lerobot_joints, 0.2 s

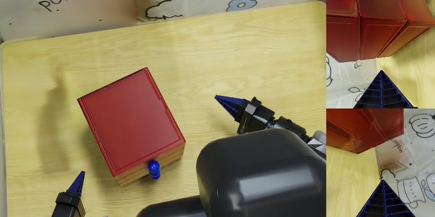R joints 6 -48 35 -107 -4 -17 -135, 349 -102 135, 67 73 -15, 38 -17 91, 0. L joints 48 52 -9 -115 7 -27 154, 229 279 117, 82 -46 -34, -35 8 -94, 0. Camera 48 109 1266, 26 -6 -96, -21 -98 0
{"right_j1.pos": 5.6, "right_j2.pos": -48.3, "right_j3.pos": 35.0, "right_j4.pos": -107.4, "right_j5.pos": -4.4, "right_j6.pos": -16.5, "right_j7.pos": -134.7, "right_grip.pos": 0, "left_j1.pos": 47.8, "left_j2.pos": 51.5, "left_j3.pos": -9.4, "left_j4.pos": -114.7, "left_j5.pos": 6.9, "left_j6.pos": -26.9, "left_j7.pos": 154.3, "left_grip.pos": 0}

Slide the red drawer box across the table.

{"right_j1.pos": 1.6, "right_j2.pos": -49.6, "right_j3.pos": 38.7, "right_j4.pos": -102.9, "right_j5.pos": 0.0, "right_j6.pos": -21.4, "right_j7.pos": -137.3, "right_grip.pos": 0, "left_j1.pos": 45.8, "left_j2.pos": 50.9, "left_j3.pos": -8.8, "left_j4.pos": -112.0, "left_j5.pos": -2.0, "left_j6.pos": -29.0, "left_j7.pos": 154.4, "left_grip.pos": 0}
